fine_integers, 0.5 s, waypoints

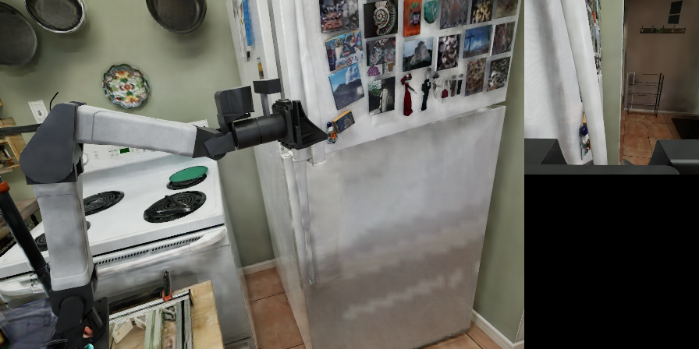R 572 -65 287, 99 -17 0, -17 -99 0, 28. Camera 191 -535 451, 40 84 -37, 86 -48 -16
57162,-6535,28692,21342,-1872,21322,2826

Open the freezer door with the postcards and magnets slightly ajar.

55872,-13129,28047,22253,-700,21554,2746
